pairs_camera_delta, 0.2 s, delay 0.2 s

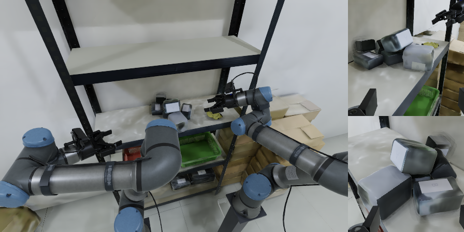R 177 -57 973, -85 14 50, 33 -59 74, 87. L -260 94 797, 72 -30 62, 68 45 -58, 88. Camera 729, 1 -76 -65

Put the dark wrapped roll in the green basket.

R: position x=-98 y=-34 z=+45 rotation rx=-9.6 ry=-8.1 rz=-13.0 grip=+1 | L: position x=-83 y=+54 z=-73 rotation rx=+4.2 ry=+5.8 rz=-2.1
